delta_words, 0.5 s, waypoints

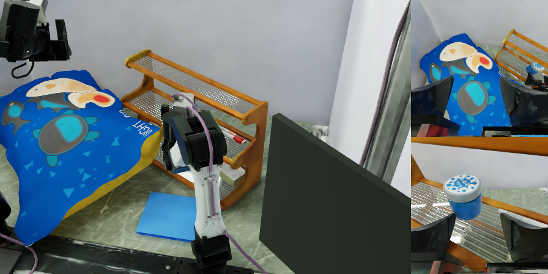R -45 851 1190, 26 -4 96, 96 0 -27, 88. L -410 574 1117, 10 30 95, 99 -5 -8, 88. Camera 1030, 0 61 79, 100 0 0

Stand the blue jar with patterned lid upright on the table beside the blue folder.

R right 1 down 3 away 31 tipnear 1 ccw 1 tipright 1 L right 0
